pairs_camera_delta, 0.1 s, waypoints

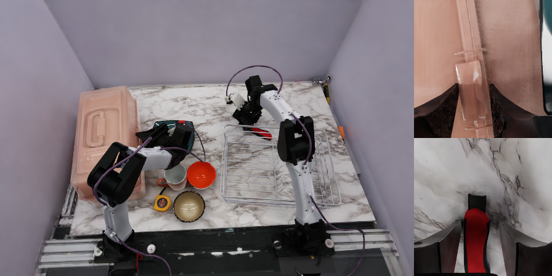R 181 -59 1122, -30 36 88, 51 -73 47, 50. L -255 -3 973, -72 -45 53, 14 66 74, 40. Camera 924, -1 -55 -84

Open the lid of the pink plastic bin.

R: position x=+0 y=+4 z=+2 rotation rx=-0.5 ry=+0.6 rz=+0.4 grip=-3 | L: position x=-3 y=-5 z=-3 rotation rx=+0.6 ry=+1.5 rz=-0.4 grip=+1
